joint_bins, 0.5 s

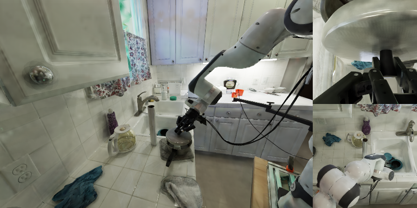R joints -33 11 12 -135 66 122 -138, 515 -13 131, 30 74 -61, -93 37 -1, 23. Camera 233 477 530, 62 -69 -36, -76 -65 -6

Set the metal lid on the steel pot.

128 136 128 129 131 132 122 1
